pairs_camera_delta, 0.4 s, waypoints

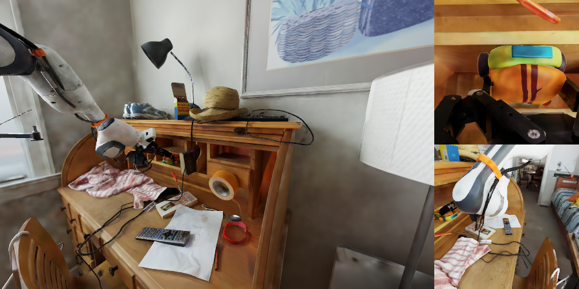R -280 72 808, 47 45 76, -81 -11 57, 77. Camera 435, 1 -98 -19

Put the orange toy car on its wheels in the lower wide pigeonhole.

position x=+10 y=+6 z=+15 rotation rx=-0.5 ry=-0.4 rz=+0.6 grip=-40
